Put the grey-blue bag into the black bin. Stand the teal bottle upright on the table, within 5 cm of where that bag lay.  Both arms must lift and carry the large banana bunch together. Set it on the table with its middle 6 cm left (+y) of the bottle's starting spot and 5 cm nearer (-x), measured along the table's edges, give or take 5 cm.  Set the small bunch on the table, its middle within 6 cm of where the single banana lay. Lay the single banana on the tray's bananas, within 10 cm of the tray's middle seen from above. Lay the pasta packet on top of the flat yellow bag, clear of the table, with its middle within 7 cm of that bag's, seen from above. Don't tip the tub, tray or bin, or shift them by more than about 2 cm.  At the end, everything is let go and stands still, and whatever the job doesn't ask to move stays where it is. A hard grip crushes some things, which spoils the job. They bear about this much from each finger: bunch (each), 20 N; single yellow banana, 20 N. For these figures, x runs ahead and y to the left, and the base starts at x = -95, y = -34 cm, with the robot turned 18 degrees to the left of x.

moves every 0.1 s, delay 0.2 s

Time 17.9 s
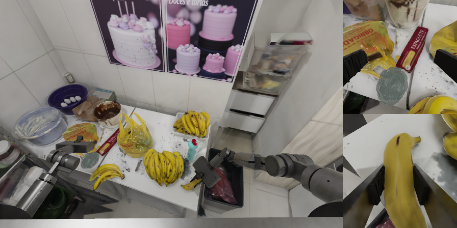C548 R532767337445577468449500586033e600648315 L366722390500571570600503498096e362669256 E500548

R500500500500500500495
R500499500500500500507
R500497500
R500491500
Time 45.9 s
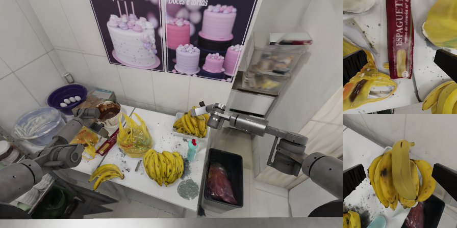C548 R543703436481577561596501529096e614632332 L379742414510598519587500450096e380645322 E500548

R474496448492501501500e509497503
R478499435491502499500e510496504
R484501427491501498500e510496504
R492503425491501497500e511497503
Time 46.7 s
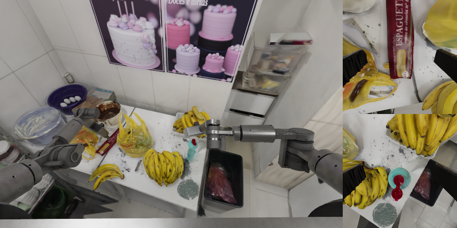C548 R533704385488590541597502524096e620630334 L379742414510598519587500450096e380645322 E500548

hold
hold
hold
hold
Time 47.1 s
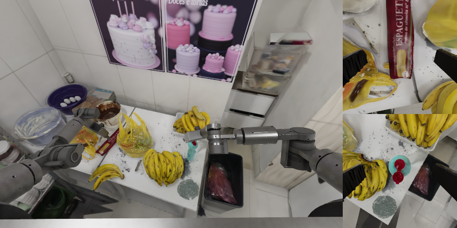C548 R534704382489591541597501524096e619632332 L379742414510598519587500450096e380645322 E500548

R496518486497501499500e494508494
R486560450491502498500e479525479
R477598407486502497500e465542459
R477608380484502496500e460548445
R482591381486502496500e464541444
R489555416491501497500e476525460
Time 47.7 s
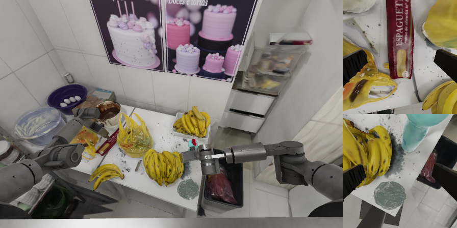C548 R526739348494597524598501520096e610642321 L379742414510598519587500450096e380645322 E500548

R496520465497500499500e491510483
R499504494
hold
hold
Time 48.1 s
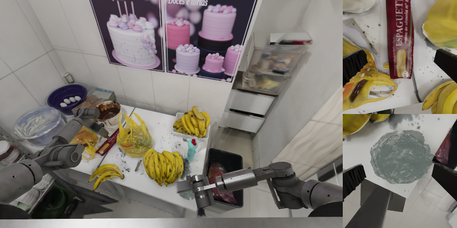C548 R523753327497598517598500519096e602651309 L379742414510598519587500450096e380645322 E500548

hold
R501506501
R502511503
R503513503
R503514503
R502509502
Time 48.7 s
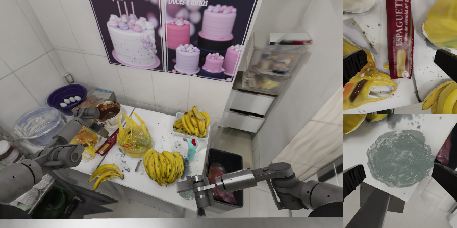C548 R524757328497598517598500519096e601651308 L379742414510598519587500450096e380645322 E500548

R500508502
R500512502
R500514502
R499514502
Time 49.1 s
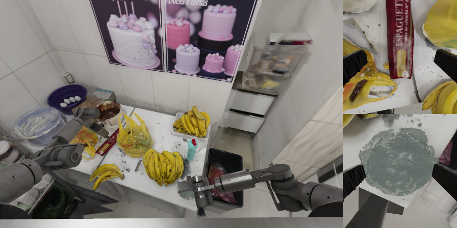C548 R525760329497598517598500519096e600652307 L379742414510598519587500450096e380645322 E500548

R499513502
R500508501
R500505500
R500506501
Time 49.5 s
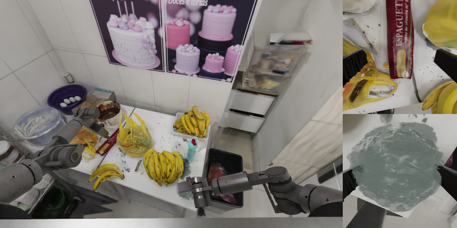C548 R524766330497598517598500519096e597652305 L379742414510598519587500450096e380645322 E500548

R500504501499500500490
R500501500499500500490
R500500500500500500481
R500500500500500500481
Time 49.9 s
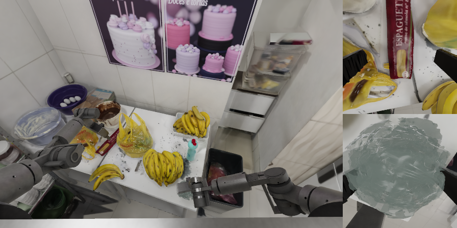C548 R525768330497599516598500519088e596652304 L379742414510598519587500450096e380645322 E500548

R500500500500500500481
R500500500500500500481
R500500500500500500481
R500500500500500500481
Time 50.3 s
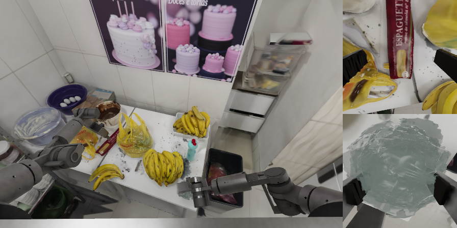C548 R524767330497599516598500519056e596652304 L379742414510598519587500450096e380645322 E500548

R500501500500500500481
R500501500500500500481
R500500500500500500481
R500500500500500500482
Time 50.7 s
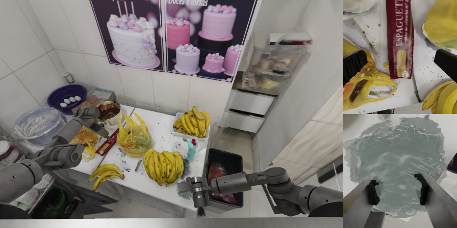C548 R524768330497599516598500519027e596652304 L379742414510598519587500450096e380645322 E500548

R500500500500500500486
R500500500500500500489
R500500500500500500490
R500501500500500500495
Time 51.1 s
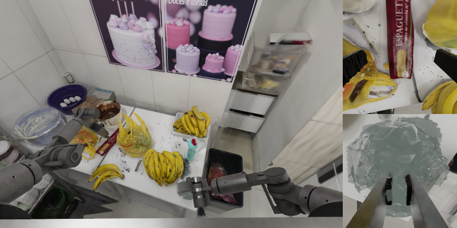C548 R524767330497599516598500519012e596652304 L379742414510598519587500450096e380645322 E500548

R500501500500500500495
R500498500500500500495
R500496500
R502492501
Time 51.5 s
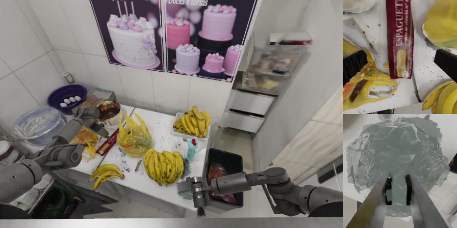C548 R524767330497599516598500519012e596652305 L379742414510598519587500450096e380645322 E500548

R505489501
R506488502
R506487502
R506487502
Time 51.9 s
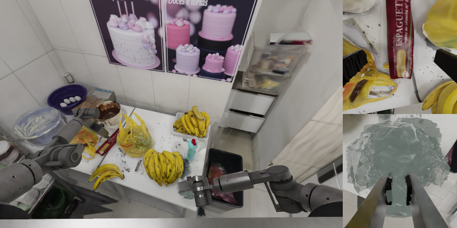C548 R526763330497599516598500519012e600652307 L379742414510598519587500450096e380645322 E500548

R506488502
R503493501
R503493501
R505489501
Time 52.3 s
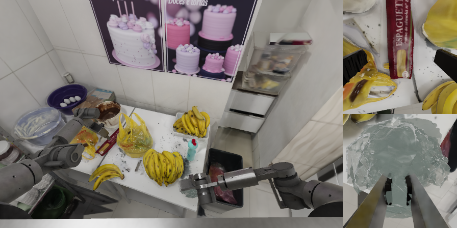C548 R528758331497599516598500519012e605651309 L379742414510598519587500450096e380645322 E500548

R506488502
R506488502
R506487501
R505487501
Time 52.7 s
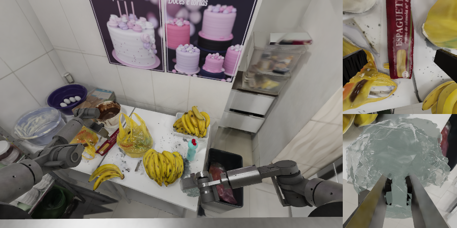C548 R530753331497599516598500519012e608651311 L379742414510598519587500450096e380645322 E500548

R503493501
hold
hold
hold
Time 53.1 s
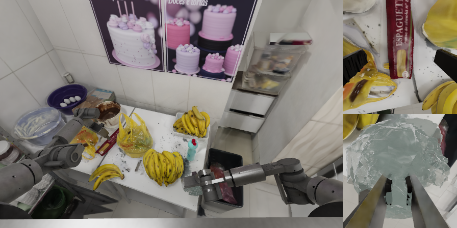C548 R532750332497599516598500519012e612650313 L379742414510598519587500450096e380645322 E500548

hold
R511502506e510500502
R540505520e536498507
R570505532501499500490e563493511
R585501537e575487509
R580497533501499499490e569485505
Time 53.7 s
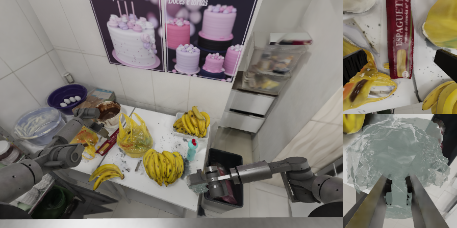C548 R547751339496599517598501520012e624648315 L379742414510598519587500450096e380645322 E500548

R554496521e546488501
R522498508e519495500
R504500501
hold
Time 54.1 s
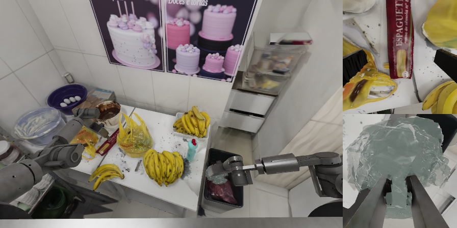C548 R570750348497598518598500520012e644644317 L379742414510598519587500450096e380645322 E500548

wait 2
R503505501e502501498
R511519504499500500490e502503496
R523535509498500500490e503504494
R535545513497499500490e504505492
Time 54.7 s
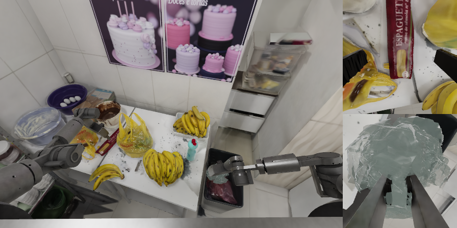C548 R572754349496598517598500521012e645645316 L379742414510598519587500450096e380645322 E500548

R546549517e504506490
R553547521501500500490e504507490
R556541523503500500490e504506490
R554532522503501500490e504505491
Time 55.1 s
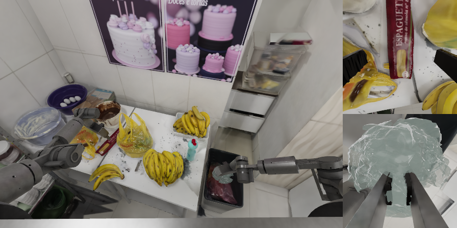C548 R587771356495599515598501522012e646647313 L379742414510598519587500450096e380645322 E500548

R546522519503501499490e503504493
R528511512503500499490e502503496
R510504504e502501498
R503501500
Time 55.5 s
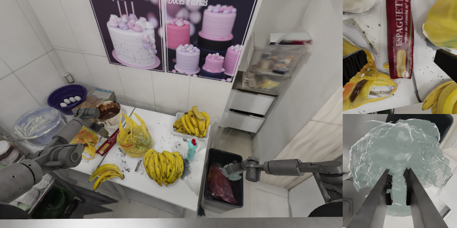C548 R607783365496598520598500521012e648648309 L379742414510598519587500450096e380645322 E500548

hold
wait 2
R500507500
R500513500
R499514499
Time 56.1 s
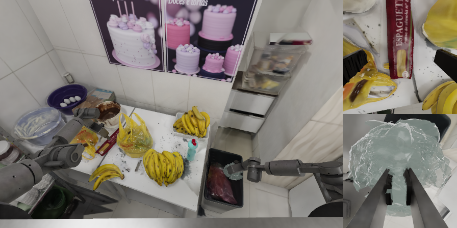C548 R609785365496598520598500521012e646649309 L379742414510598519587500450096e380645322 E500548

R499514499
R499514499
R499514500
R499514500
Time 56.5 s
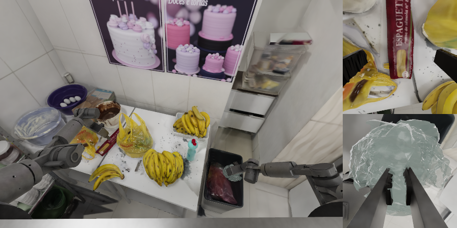C548 R609791365496598520598500521011e638652308 L379742414510598519587500450096e380645322 E500548

R499513499
R499513499
R498514500
R497514501
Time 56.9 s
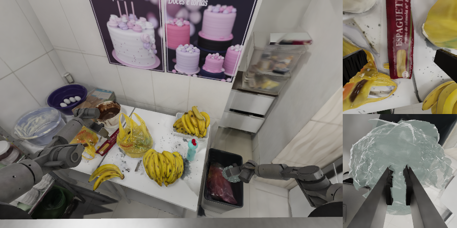C548 R610797365496598520598500521011e628655306 L379742414510598519587500450096e380646322 E500548

R500515500 L500502499
R500515500e500510509
R500515500e501510510
R503515501 L500497500
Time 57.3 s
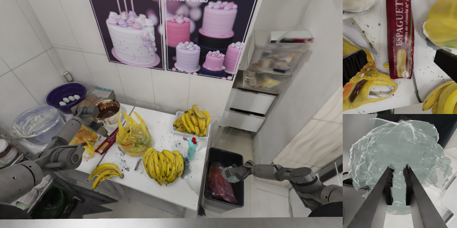C548 R613798367495598520598500521011e628656309 L384739415510598519587500451096e385648323 E500548

R500515500 L500496500
R500515500 L500495500
R501515500 L500495499
R500515500e501512507 L500495499
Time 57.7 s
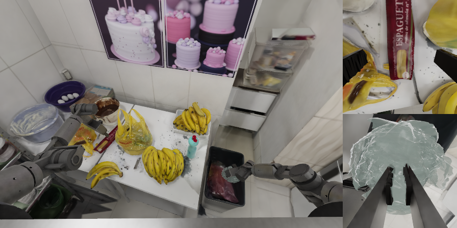C547 R611798369496598520598500522011e626655312 L381733417510598519587501451096e383648324 E500548

R500515500e501512507 L500495500
R502515502 L500494500
R500515500 L500494499
R500515500 L500495500
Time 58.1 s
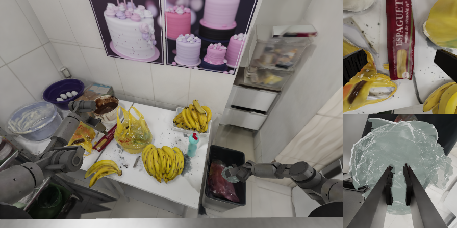C549 R610799365496598520598500521011e624656309 L380729414510598518587500450096e382650320 E500548

R500515500 L500494500
R500515500 L500494500
R500515500 L500494499
R500515500e500513506 L500494499
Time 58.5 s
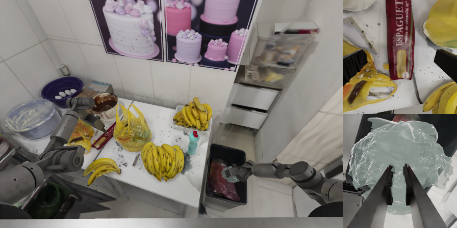C548 R609800367496598520598500522011e624656312 L379723415510598518587500451096e383650321 E500548

R500515500e500512506 L500495500
R502515501 L500495500
R500516500 L500494500
R500515500 L500494500
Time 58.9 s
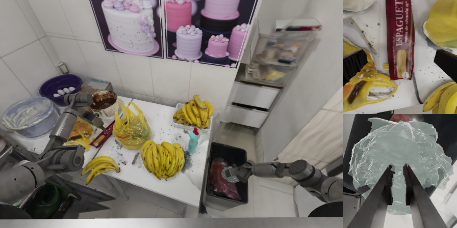C548 R607797364496598520597500523011e622653309 L377715410510598519587500451096e381647316 E500548

R500515500 L500494500
R500515500 L500494499
R500515500 L500495500
R500515500 L500495500
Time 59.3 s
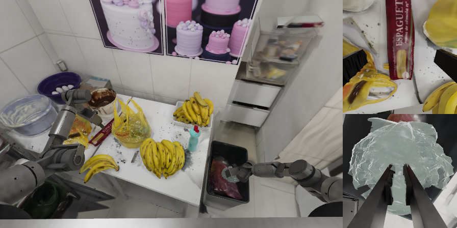C548 R611799366496598520598500522011e626654312 L380710413510598519587500451096e385648321 E500548

R500515500 L500494499
R500515500 L500494499
R500515500 L500495500
R500516500 L500495500
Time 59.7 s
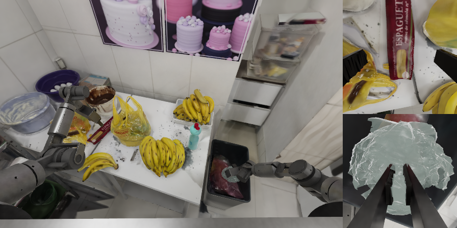C548 R612798367496598520598500522011e627654312 L382704414510598518587500451096e387646323 E500548

R500515500 L500494500
R500515500e500512505 L500494500
R500515500e500512506 L500494499
R502515501 L500495500
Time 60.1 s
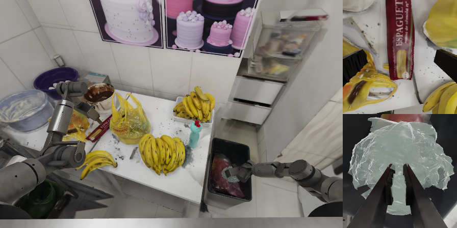C549 R612801364496598520598500522011e627656311 L382700412510598518587500451096e388647322 E500548

R501515500 L500495500
R500515500 L500494500
R500515500 L500494500
R500515500 L500494500
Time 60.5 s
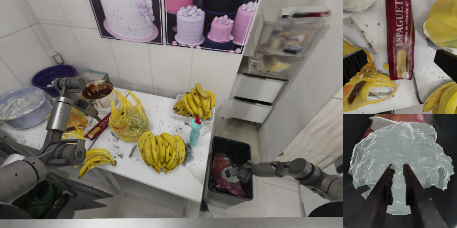C549 R612801364496598520598500522011e626656311 L382695413510598518587500450096e388646324 E500548

R500515500 L500494499
R500515500 L500495499
R500515500 L500495500
R500515500 L500494500
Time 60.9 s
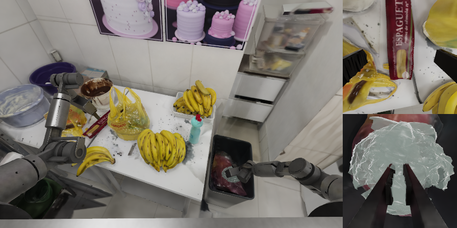C549 R613803366496598520597500523011e628658313 L382691411510598519587500451096e390646325 E500548

R500516500 L500494500
R500516500 L500495500
R500515500 L500495500
R500515500 L500494499
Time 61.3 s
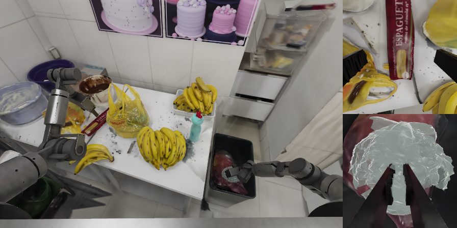C548 R613797370495598520597500524011e628652317 L382679413510598519588500452096e391638328 E500548

R500515500 L500494499
R500509500499500500540 L500494500
R500503500499500500540 L500494500
R499500501500500501540 L500494499
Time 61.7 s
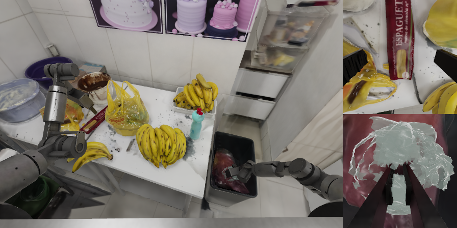C548 R612798367496598520597500522029e627652314 L382674414510598519587501451096e390637330 E500548

R500501500500500500540e503499504 L500495500
R501501500500501500531 L500496500
R500500501500500500511e504499503 L500498500
Re504499503
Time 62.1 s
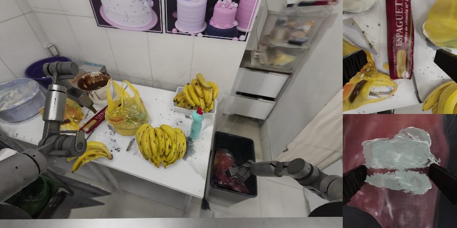C548 R612797367496598520598500522094e626652314 L382672414510598519587500451096e390636331 E500548

Re504499502
Re504500502
Re505499502
R500495500e518489517
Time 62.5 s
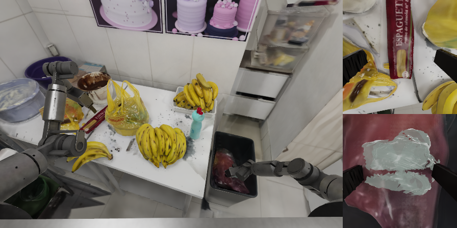C548 R612797367496598520598500522095e627651315 L382672414510598519587500451096e390636331 E500548

R500489500e533484521
R501485499e540485514
R500484500e534488508
R502485502
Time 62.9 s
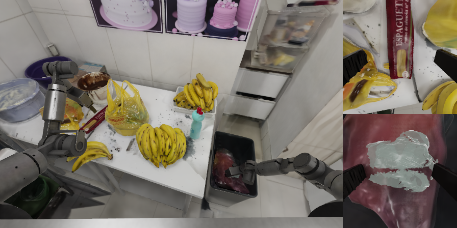C548 R612793366496598519597500522095e635648318 L382672414510598519587500451096e390636331 E500548

R501486501
R501487501
R501487501
R501491501
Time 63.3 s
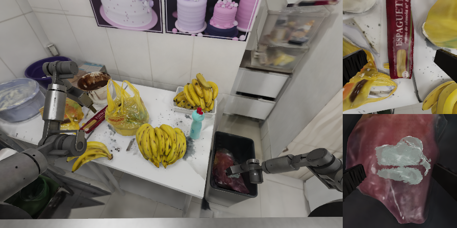C548 R612787367496598520597500522095e645644321 L382672414510598519587500451096e390636331 E500548

R501491501500500500490
R500488500500500500490
R501487501500501500481
R501487501500501500481
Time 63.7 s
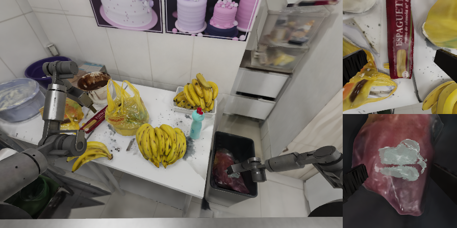C548 R612782367496598520597500523087e651641322 L382672414510598519587500451096e390636331 E500548

R500486501500500500488
R501486500500500500493
R501492501
hold
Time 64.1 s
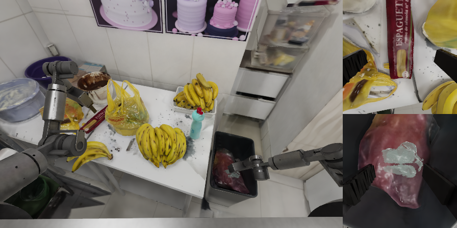C548 R612776367496598519597500523066e655638323 L382672414510598519587500451096e390636331 E500548

hold
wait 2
R499500499500501501500e502501498
R497498497499503502500e505501497
R494494495498505504500e508501495
